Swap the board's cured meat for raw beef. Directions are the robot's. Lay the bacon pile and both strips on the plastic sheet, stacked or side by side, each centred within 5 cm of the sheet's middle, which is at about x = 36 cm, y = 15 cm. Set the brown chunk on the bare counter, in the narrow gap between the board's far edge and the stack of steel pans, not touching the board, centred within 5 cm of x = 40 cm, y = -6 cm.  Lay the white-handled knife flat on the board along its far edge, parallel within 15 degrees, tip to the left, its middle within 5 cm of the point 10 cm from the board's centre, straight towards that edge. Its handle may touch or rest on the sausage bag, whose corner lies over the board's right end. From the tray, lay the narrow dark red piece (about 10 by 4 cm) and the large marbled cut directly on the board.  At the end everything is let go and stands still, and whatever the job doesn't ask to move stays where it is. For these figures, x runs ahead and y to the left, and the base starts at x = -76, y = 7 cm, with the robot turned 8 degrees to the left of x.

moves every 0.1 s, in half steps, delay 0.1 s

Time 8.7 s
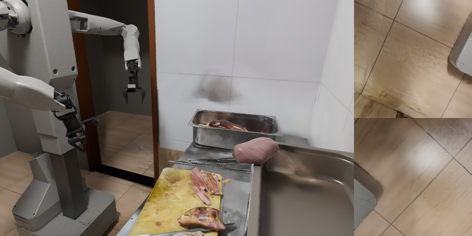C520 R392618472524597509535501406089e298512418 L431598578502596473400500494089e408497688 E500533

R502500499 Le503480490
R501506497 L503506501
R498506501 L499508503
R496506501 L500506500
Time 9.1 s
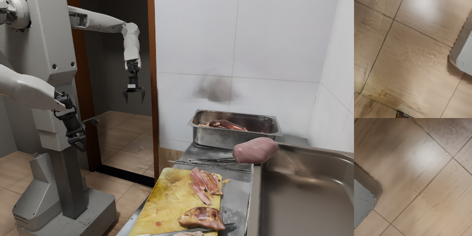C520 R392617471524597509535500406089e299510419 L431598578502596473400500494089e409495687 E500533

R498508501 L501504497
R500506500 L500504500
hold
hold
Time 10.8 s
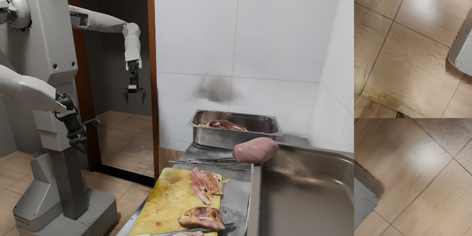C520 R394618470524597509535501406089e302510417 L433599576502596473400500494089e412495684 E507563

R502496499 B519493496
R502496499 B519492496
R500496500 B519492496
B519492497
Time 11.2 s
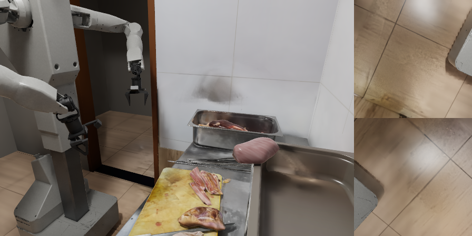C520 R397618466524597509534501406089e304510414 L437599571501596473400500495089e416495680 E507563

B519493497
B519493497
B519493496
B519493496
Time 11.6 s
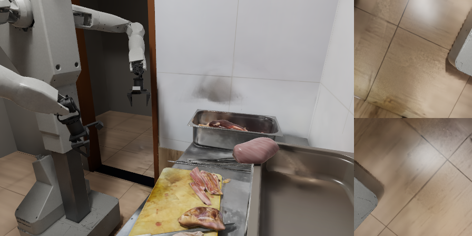C520 R400618462524597509533501406089e307510411 L441599567501596473400500496089e421495676 E507563

B519492496
B519492497
B519492497
B520493497
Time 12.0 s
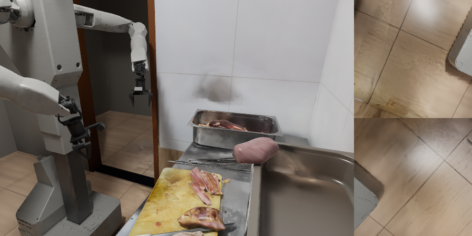C520 R403618458524597509533501406089e309510407 L444599563501596473400500496089e425495672 E507563

B520493496
B520493496
B519492497
B519492497
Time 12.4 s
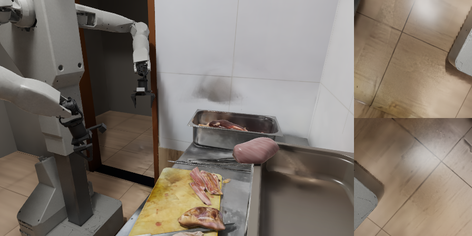C520 R406618455524597509532501405089e312510404 L448599559501596473400500497089e430495668 E507563

B519492497
B519493496
B519493496
B519493496
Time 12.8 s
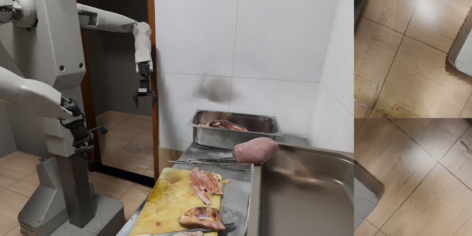C520 R409618451524597509531501405089e315510401 L452599555501596473400500498089e434495664 E507563

B519493496
B519492497
B519492497
B520492497
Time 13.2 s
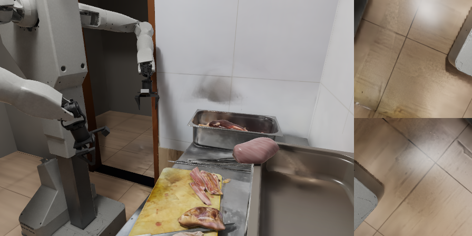C520 R412618447525597508531501405089e317510398 L455599551500596473400500498089e439495660 E507563

B520493496
B520493496
B519493496
B519493496
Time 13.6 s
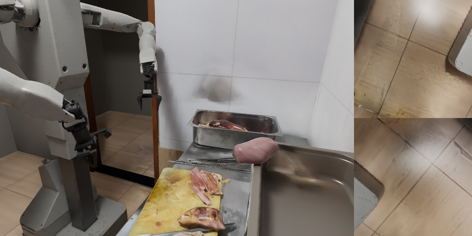C520 R415618443525597508530501405089e320510395 L459599546500596473400500499089e443495656 E507563

B519492497
B519492497
B519492497
B519493496
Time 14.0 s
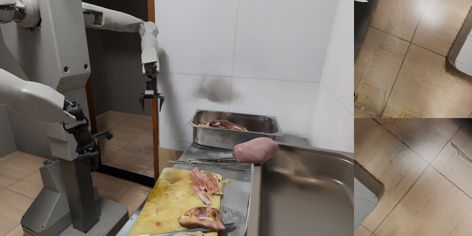C520 R418618439525597508529501404089e322510391 L462599542500596473400500500089e447495652 E507563

B519493496
B519493496
B519493497
B520492497
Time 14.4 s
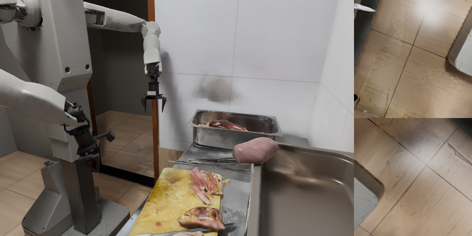C520 R420618435525597508529501404089e324510388 L466599538500596473400500501089e452495648 E507563

B520492497
B520492496
B519493496
B519493496
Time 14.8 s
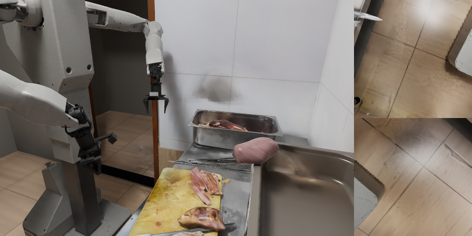C520 R423618431525597508528501404089e327510385 L469599534500596473400500501089e456495644 E507563

B519493497
B519493497
B519492497
B519492496
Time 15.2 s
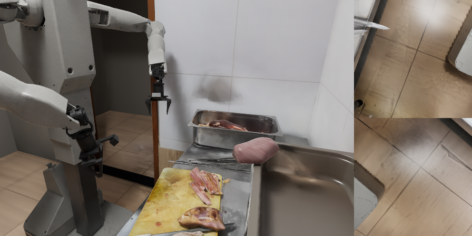C520 R426618427525597508527501404089e329510382 L473599529499596473400500502089e460495639 E507563

B519492496
B520493496
B520493497
B520493497
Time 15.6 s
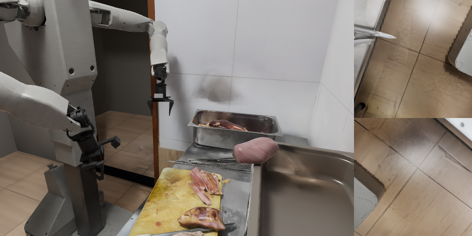C520 R428618423525597507527501404089e331510378 L476599525499596473400500503089e464495635 E507563

B519493496
B519493496
B519493496
B519493497
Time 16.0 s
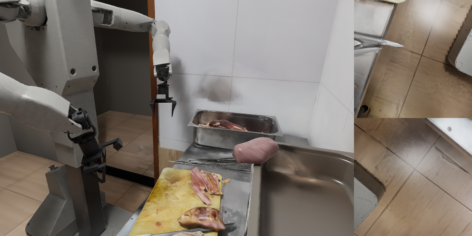C520 R431618419525597507526501403089e334510375 L480599521499596473400500504089e468495631 E507563

B519492497
B519492497
B519492497
B520493496
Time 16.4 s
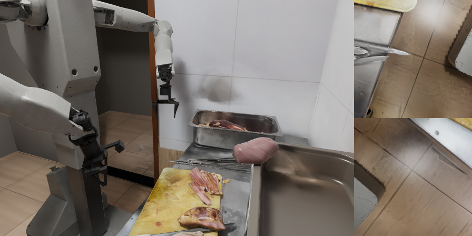C520 R434618415525597507525501403089e336510372 L483599516499596473400500504089e473495627 E507563

B520493496
B520493496
B519493496
B519493497
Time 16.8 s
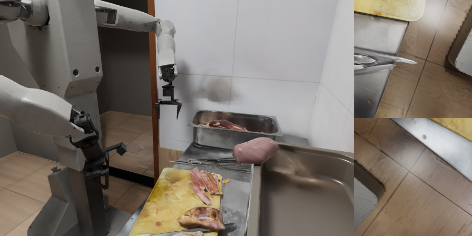C520 R436618411525597507524501403089e339510368 L486599512499596473400500505089e477495622 E507563

B519493497
B519493497
B519492496
B519492496
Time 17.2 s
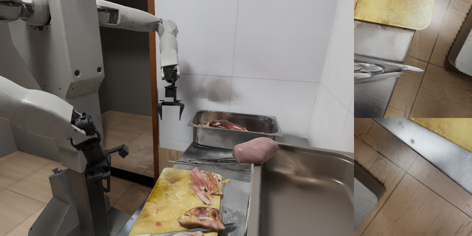C520 R439618407525597507524501403089e341510365 L490599508498596473400500506089e481495618 E507563

B519492496
B519493497
B520493497
B520493497
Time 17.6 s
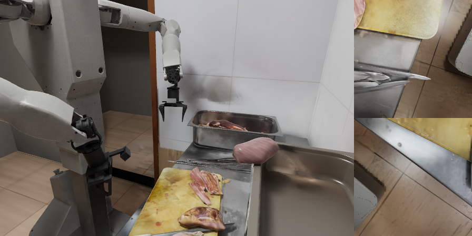C520 R441618403525597506523501403089e343510361 L493599503498596473400500506089e485495613 E507563

B520493496
B519493496
B519493496
B519493496
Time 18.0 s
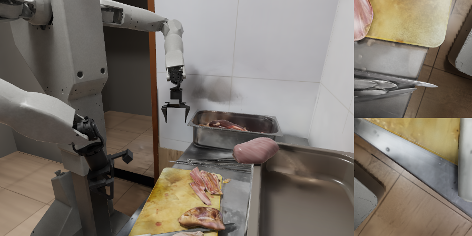C520 R444618399525597506522501403089e345510358 L496599498498596473400500507089e489495609 E507563

B519492497
B519492497
B519492497
B519493497
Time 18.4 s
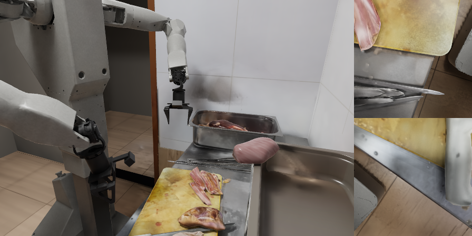C520 R446618395525597506522501402089e347510355 L499599494498596473400500508089e493495605 E507563

B520493496
B520493496
B520493496
B519493497
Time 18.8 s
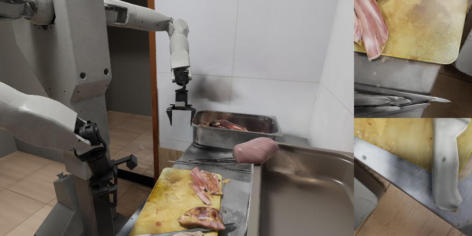C520 R449618390525597506521501402089e350510351 L502599489498596473400500509089e497495600 E507563

B519493497
B519493497
B519493496
B520492496
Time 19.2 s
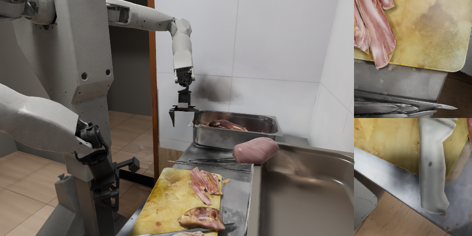C520 R451618386525597506520501402089e352510348 L506599485498596473400500509089e501495596 E507563

B520492496
B520492496
B519493497
B519493497
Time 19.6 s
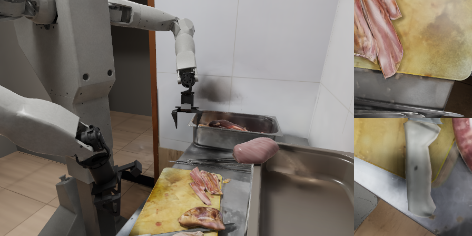C520 R454618382525597506520501402089e354510344 L509599480497596473401500510089e505495591 E507563

B519493497
B519493497
B519493496
B519493496
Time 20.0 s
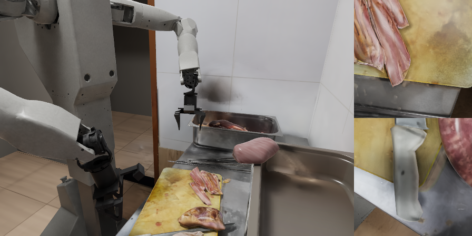C520 R456618378525597505519501402089e356510341 L512599476497596473401500511089e508495587 E507563

B515494497
B510496498
B506498499
hold
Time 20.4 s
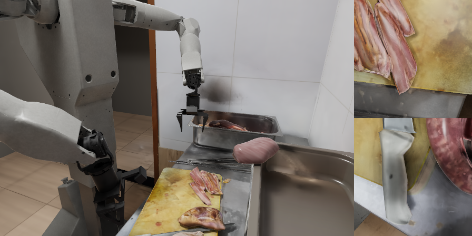C520 R458618375525597505519501402089e357510339 L514599473497596473401500511089e511495583 E507563

hold
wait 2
L514520487502494499491
L527544472502488499491
L518538476503492501495
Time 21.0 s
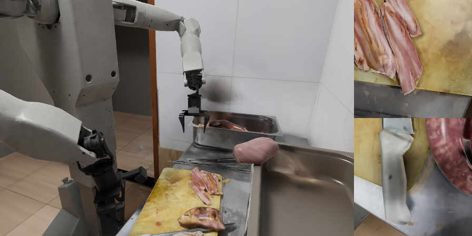C520 R458618375525597505519501402089e358510338 L518602471500597474400502507080e512497581 E507563

L511540475503494501500e494552476
L520546471502490499500e487566475
L534566469504484498500e486576465
L528588474507482501500e489578452
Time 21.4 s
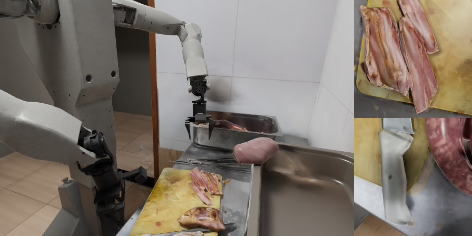C520 R458618375525597505518501402089e357510338 L525607465504596473400504501080e512506575 E507563

L518588468508484503500e492572444
L516578467505486502500
L507542477503492501500
L514532474501492502500
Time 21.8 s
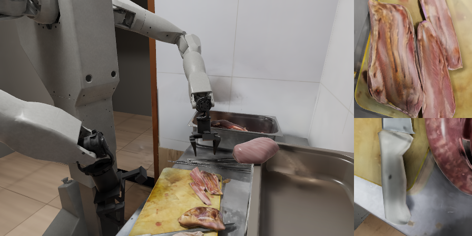C520 R458618375525597505518501402089e357510338 L528623459505597478400504492080e511517566 E507563

L526538475502488499500
L532544474504488498500
L508540474501492502500
L504528476499494503500
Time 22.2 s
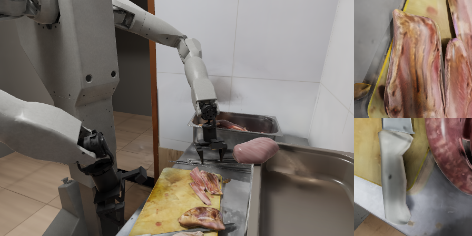C520 R458618375525597505518501402089e357510338 L534630455509598480401506485080e511522559 E507563

L507522481501494502500
L509516487
L508512490500496500500
L505510491
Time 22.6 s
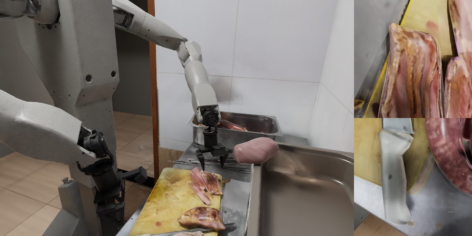C520 R458618375525597505518501402089e357510338 L536634453509598480402506482080e511525555 E507563

L505510491500496500500
L502510490
L502510490501496502500
L501506493
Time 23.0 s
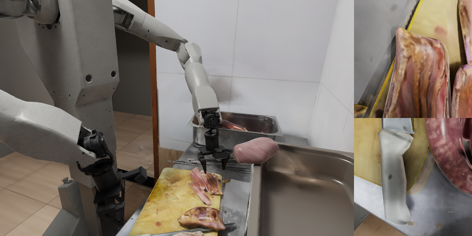C520 R458618375525597505518501402089e357510338 L538636452510598481402506480080e510526553 E507563

L499502494
L498498496
hold
hold
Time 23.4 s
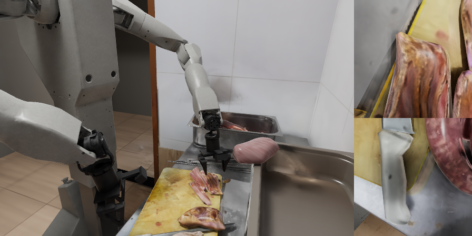C520 R458618375525597505518501402089e357510338 L538637451510598481402506480080e510528551 E507563

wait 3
L500522496
L503546492
L500562487
L495568485
L497564484
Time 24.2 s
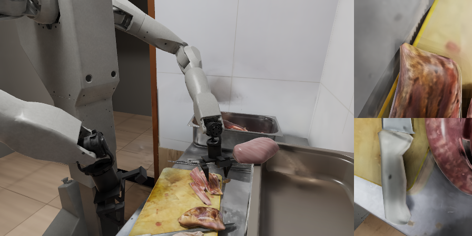C520 R458618375525597505518501402089e357510338 L539647449509598481403505478080e508532545 E507563

L500558487
L500538500e476528487
L497526517e477522508
L488518532
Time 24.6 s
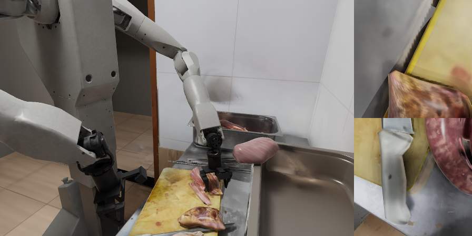C520 R458618375525597505518501402089e357510338 L540655446510597479402506479080e506537541 E507563

L490512540
L498504529
L498504514
L498502505502502499495
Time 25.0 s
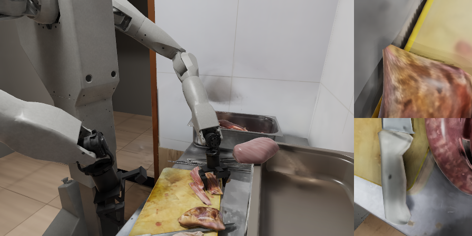C520 R458618375525597505518501402089e357510338 L539657451509598480402505478080e504538543 E507563

L497500503502502499495
L500500504501502497491
L502500504501502497491
L503498503501500497491
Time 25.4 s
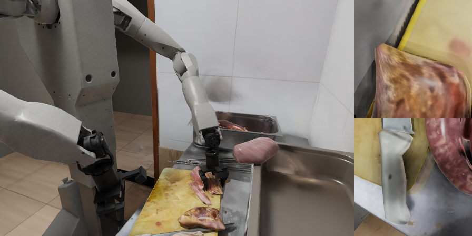C520 R458618375525597505518501402089e357510338 L538657451508598480402504479068e504538543 E507563

L506498504501500497491
L506498504501500497491
L505498502499500498491
L505498502499500498491
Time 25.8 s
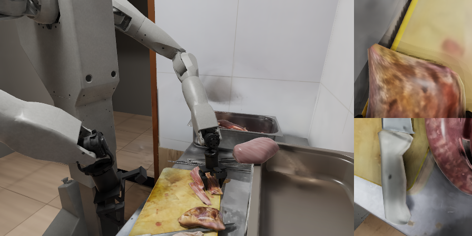C520 R458618375525597505518501402089e357510338 L537657451508598480402504479064e504538543 E507563

L508498503501500497495
L505498502501500497495
L508484503499500498495
L512472503499500498506
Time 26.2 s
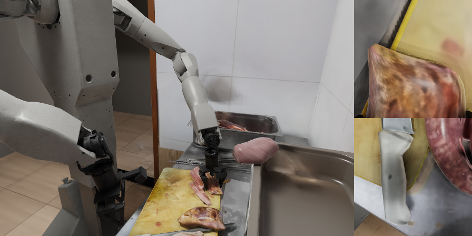C520 R458618375525597505518501402089e357510338 L538657451509598481402505480064e505537544 E507563

L513454505
L512440503
L509452491
L506472489
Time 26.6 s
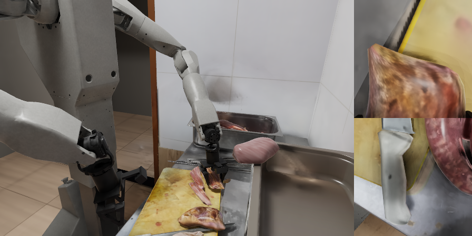C520 R458618375525597505518501402089e357510338 L541650454510598481402507480064e506535547 E507563

L497488493
L490492492
L490492493
L490492493
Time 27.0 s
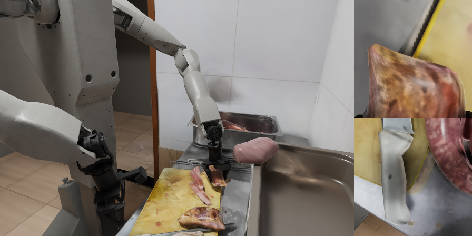C520 R458618375525597505518501402089e357510338 L542650454511598481402507480064e507534548 E507563

L493492494
L496494495
L498494496
L499496498
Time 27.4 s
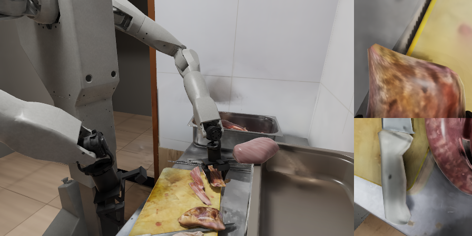C520 R458618375525597505518501402089e357510338 L540650453510598481402506480064e507533548 E507563

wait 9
L514496487500514496500
L528496474500530491500
L546492461498536486500
L551486453496536486500e510494458
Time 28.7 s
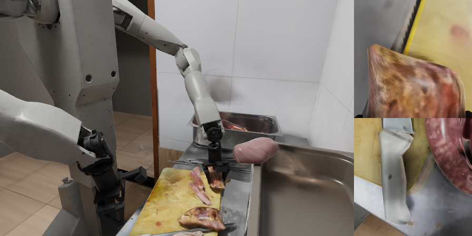C520 R458618375525597505518501402089e357510338 L542651451509598480400508496064e508532544 E507563

L552486454496536486500e502500462
L543496463497536488500
L532504468499536489500
L537500466499538487500
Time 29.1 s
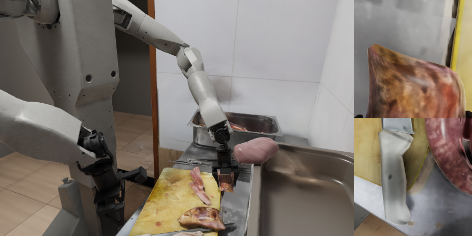C520 R458618375525597505518501402089e357510338 L550650443510596476404515521064e510532536 E507563

L538502463498532490500e489516461
L536506468499522492500e479528468
L520520482499514492500
L496530502504512498500
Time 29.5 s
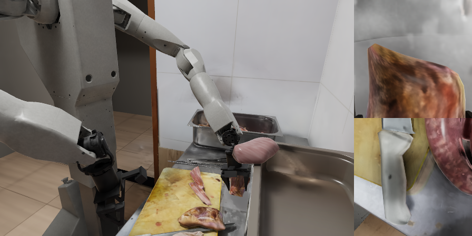C520 R458618375525597505518501402089e357510338 L559649436513595471410523537064e509534529 E507563

L493526503502508499500
L502516499e479524492
L507510497e478524495
L500518504
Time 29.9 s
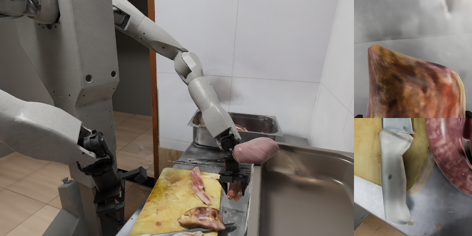C520 R458618375525597505518501402089e357510338 L559653435512595471411524540064e506537527 E507563

L493522508
L495516502
L498510501
L500504500500504500514
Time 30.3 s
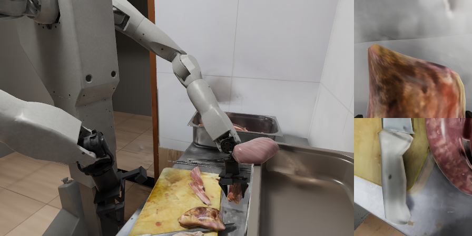C520 R458618375525597505518501402089e357510338 L557657437511595472411522540064e504539526 E507563

L503500501500502500511
L503498503501502497506
hold
hold
